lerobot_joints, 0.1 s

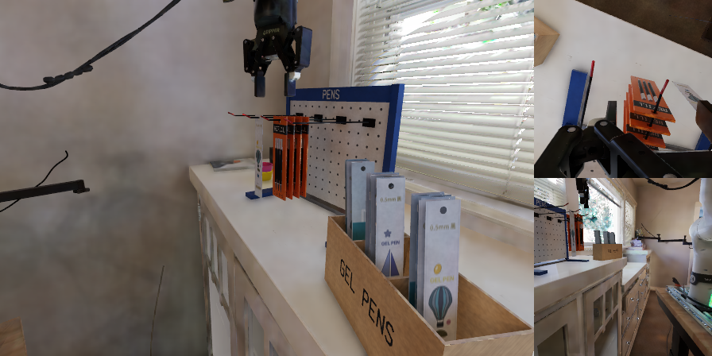R joints -7 0 1 -94 -2 92 -7, 545 -72 276, -5 -3 -100, -3 100 -2, 71. Camera 163 -463 272, 66 70 -27, 73 -68 0
{"j1.pos": -7.1, "j2.pos": -0.5, "j3.pos": 0.9, "j4.pos": -94.1, "j5.pos": -2.5, "j6.pos": 91.9, "j7.pos": -7.2, "grip.pos": 80}

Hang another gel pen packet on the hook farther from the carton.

{"j1.pos": -8.8, "j2.pos": -2.4, "j3.pos": -1.1, "j4.pos": -96.5, "j5.pos": -3.4, "j6.pos": 92.3, "j7.pos": -18.3, "grip.pos": 80}
